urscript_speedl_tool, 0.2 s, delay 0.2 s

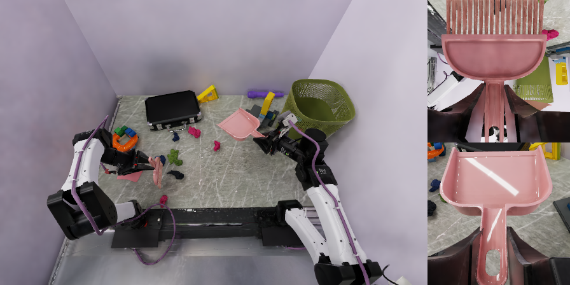R 182 577 375, -69 18 70, 72 8 69, 26. L -239 682 300, 59 81 5, -6 -1 100, 22. Camera 858, 2 86 52, 100 -2 0

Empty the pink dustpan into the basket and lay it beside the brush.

speedl(in_tool([-0.095, -0.061, 0.060, 0.43, -0.06, -0.22]), a=5) # right
rq_move(255) # right
speedl(in_tool([0.000, 0.000, 0.000, 0.00, 0.00, 0.00]), a=5) # left
rq_move(255) # left
